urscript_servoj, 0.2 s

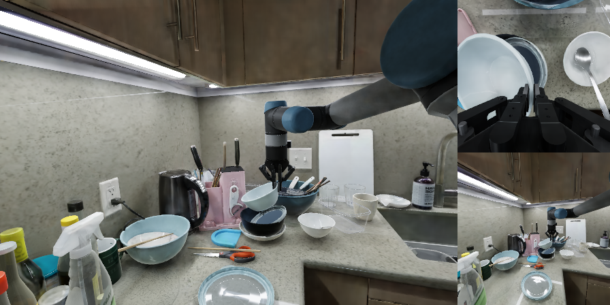R joints -200 -59 73 -108 -93 36, 713 -125 193, 4 -6 -100, -83 -56 0, 5. Camera 181 471 441, 80 -58 -15, -59 -81 -4
servoj([-3.4867, -1.0279, 1.2781, -1.8789, -1.6153, 0.6303])
rq_move(239)

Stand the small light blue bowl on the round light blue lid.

servoj([-3.4863, -1.0348, 1.2777, -1.8790, -1.6163, 0.6314])
rq_move(255)
